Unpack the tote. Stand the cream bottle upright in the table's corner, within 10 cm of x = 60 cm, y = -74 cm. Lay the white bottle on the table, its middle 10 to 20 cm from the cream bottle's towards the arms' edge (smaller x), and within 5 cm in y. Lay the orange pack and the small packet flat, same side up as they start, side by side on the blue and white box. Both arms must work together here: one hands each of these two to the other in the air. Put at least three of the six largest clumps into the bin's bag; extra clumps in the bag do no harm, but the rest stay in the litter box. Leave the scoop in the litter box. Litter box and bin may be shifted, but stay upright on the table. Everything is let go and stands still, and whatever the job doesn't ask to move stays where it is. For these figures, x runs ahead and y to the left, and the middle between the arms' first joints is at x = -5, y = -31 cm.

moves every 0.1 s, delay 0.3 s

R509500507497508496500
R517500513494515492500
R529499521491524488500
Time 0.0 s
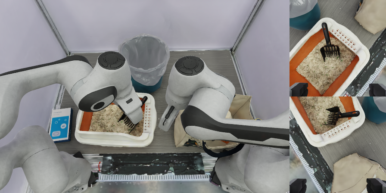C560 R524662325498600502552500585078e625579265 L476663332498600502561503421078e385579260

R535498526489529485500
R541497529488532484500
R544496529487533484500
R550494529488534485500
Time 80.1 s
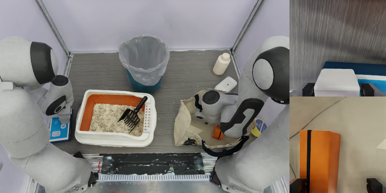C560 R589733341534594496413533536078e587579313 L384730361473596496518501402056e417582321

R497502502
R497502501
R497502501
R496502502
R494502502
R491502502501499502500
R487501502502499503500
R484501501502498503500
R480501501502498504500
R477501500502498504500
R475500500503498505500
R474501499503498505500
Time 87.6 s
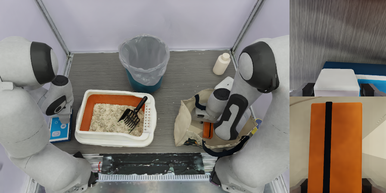C560 R581738344505600495402506521051e584584324 L384730361473596496518501402056e417582321

R500500500500500500495
R500500500500500500494
R500499500500500500495
R500500500500500500495
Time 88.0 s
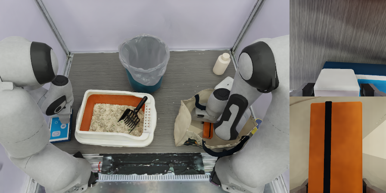C560 R581738344505600495402506521045e584584324 L384730361473596496518501402056e417582321

R500499500500500500507
hold
hold
hold
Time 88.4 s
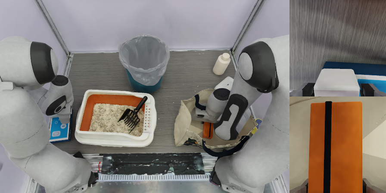C560 R581738344505600495402506521045e584584324 L384730361473596496518501402056e417582321

R500494499498493496500 L500493500
R500489498496487492500 L500487501500500498500
R503480496494480486500 L501480501500500497500
R504471495492475482500 L501474501500500496500
R507462494492476480500 L502467500500500495500
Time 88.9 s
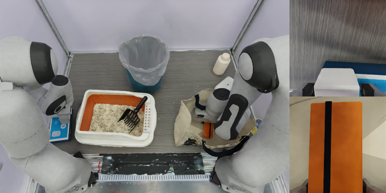C560 R581738344508600494402509518045e584583322 L384729361472596495518500402056e416581319

R507457492492479480500 L503462499499500494500
R508453489492486482500 L509455500498500493500
R509451486491491484500 L514449501498500493500
R508446482491497487500 L528441504497500494510
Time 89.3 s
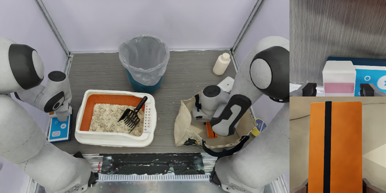C560 R584732343526596490403526498045e587579313 L383723362474596494518498402056e411577310

R506441479491501489500 L541435507497500496510
R503436477492507493500 L556432511497501498507
R500433477494511496500 L564432514498501501500
R496433478498515498500 L570437514
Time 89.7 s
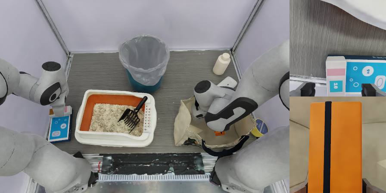C560 R588718342546587485411545488045e595573295 L389708361479597487518491402065e399573290

R492435478500518499500 L572442514501498503500
R487438479504522499500 L572448513502498502500
R484440480507525498500 L571451512503499501500
R478444483510529498500 L569454512504500499500
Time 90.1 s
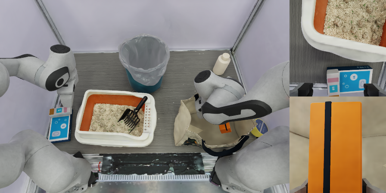C560 R589702339550584478414551498045e605572280 L407692363481597485514487402065e393574277

R474447485511531498500 L568456511504500498500
R469452489513533499500 L568457511505501496500
R465455493514534500500 L567458510505501495500
R459460498515535501500 L568459510505502494500
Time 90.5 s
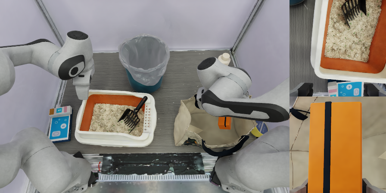C560 R586683337547584474421553530045e613576264 L433676365485598486509488401065e392574275

R456464502515535502500 L568459509505502493500
R450469506515536504500 L569460509505502493500
R445472510514536505500 L569461509505503492500
R437476516514535507500 L567464510505503492500
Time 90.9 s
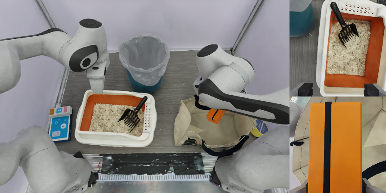C560 R577672339540588476435546561045e615577259 L451666365492599489503490401065e392574277

R430480523514534509500 L564467511505503493500
R421485529513533511500 L558472512504502494500
R416488533512533513500 L553476513504502494500
R414490535510530514500 L547481514504501495500
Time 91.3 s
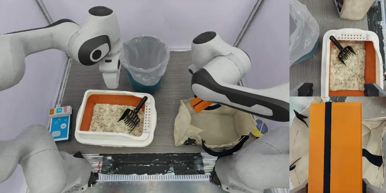C560 R562663343529594483461528588045e612577259 L471654364504600493495493400065e393574279

R415492535509528515500 L542484514505502495500
R424493531506523514500 L537487515505501496500
R432495527504519513500 L533489514504501496500
R447496520502514511500 L529492514504501497500
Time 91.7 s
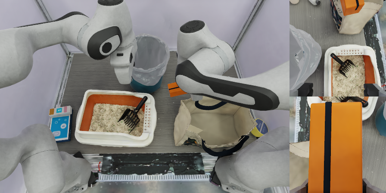C560 R540659354513599494489507599045e605574266 L485645363512599494491495401065e397573281

R458496515501511509500 L526493513504501497500
R472497507499506507500 L520497513504500499500
R482497501498503505500 L514500513503499500500
R489497497497502504500 L510502513503498500500
